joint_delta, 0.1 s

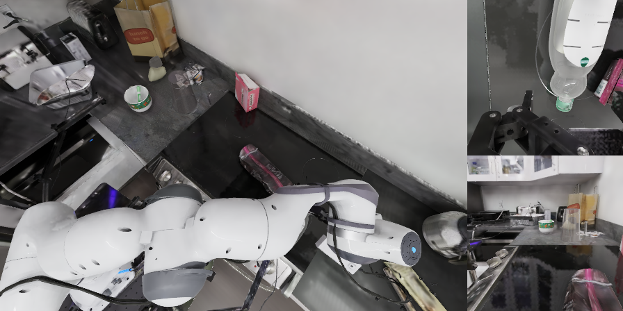R joints -50 61 -10 -54 31 103 -62, 498 -558 112, 21 33 -92, 4 94 35, 88. Camera 209 -370 914, 39 23 -89, 51 -86 0

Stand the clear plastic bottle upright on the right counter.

R498509501509503506494501
